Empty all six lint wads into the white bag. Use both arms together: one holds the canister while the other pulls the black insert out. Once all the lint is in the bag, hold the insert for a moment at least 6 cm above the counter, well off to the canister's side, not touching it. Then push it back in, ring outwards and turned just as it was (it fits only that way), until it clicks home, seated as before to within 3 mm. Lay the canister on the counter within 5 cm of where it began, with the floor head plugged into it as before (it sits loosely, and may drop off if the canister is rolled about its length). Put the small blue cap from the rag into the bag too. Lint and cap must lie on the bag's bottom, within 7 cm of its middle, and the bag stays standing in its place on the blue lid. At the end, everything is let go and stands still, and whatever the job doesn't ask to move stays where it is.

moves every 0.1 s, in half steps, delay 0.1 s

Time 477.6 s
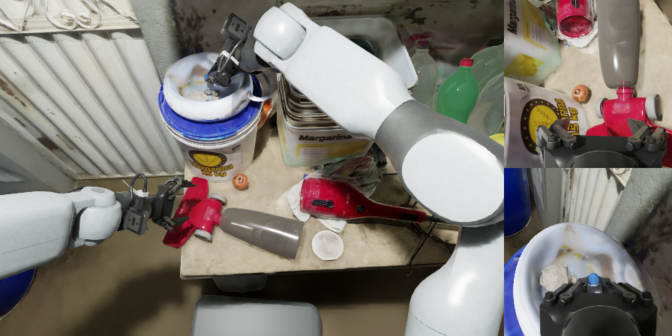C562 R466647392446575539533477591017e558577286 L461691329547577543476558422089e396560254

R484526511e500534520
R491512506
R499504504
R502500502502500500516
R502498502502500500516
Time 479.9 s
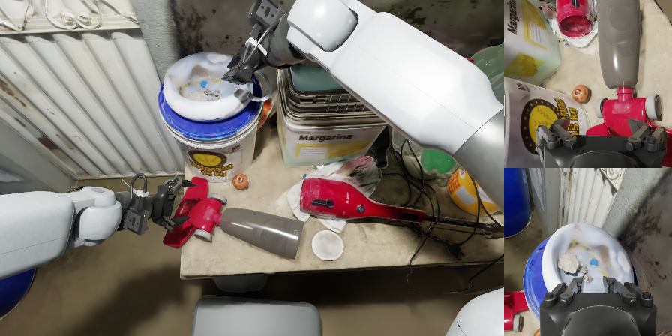C562 R483627375449575541539478589032e576566272 L461691329547577543476558422089e396560254

R520486468498506502500e506462454
R516496489
R505500495
hold
hold
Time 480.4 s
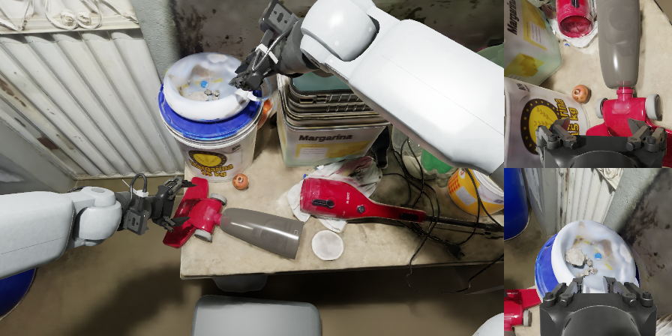C562 R485625371449575542541479589032e579561265 L461691329547577543476558422089e396560254

hold
hold
hold
hold
hold
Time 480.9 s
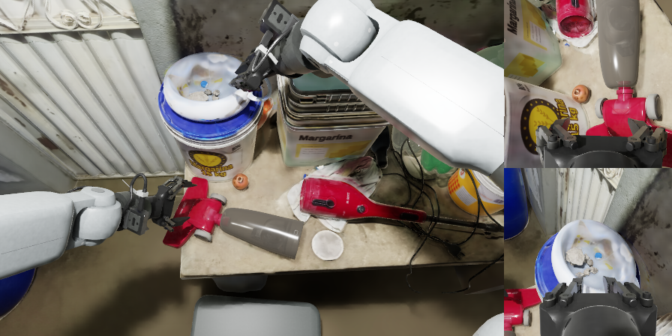C562 R485625371449575542541479589032e579561265 L461691329547577543476558422089e396560254

hold
hold
hold
hold
hold
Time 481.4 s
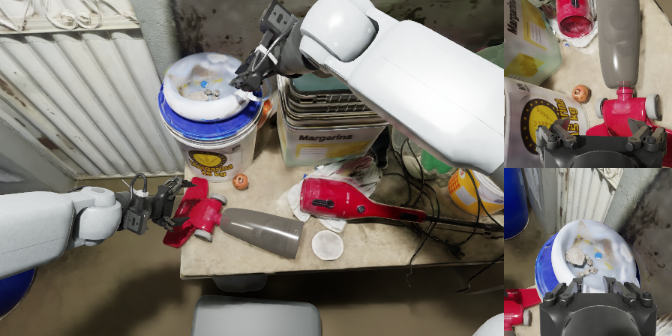C562 R485625371449575542541479589032e578561265 L461691329547577543476558422089e396560254

hold
hold
hold
hold
hold
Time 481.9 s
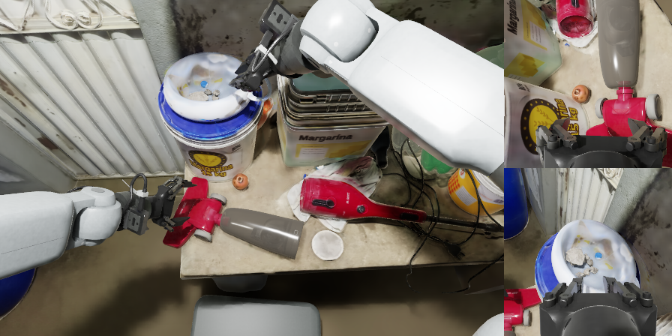C562 R485625371449575542541479589032e578561265 L461691329547577543476558422089e396560254

done
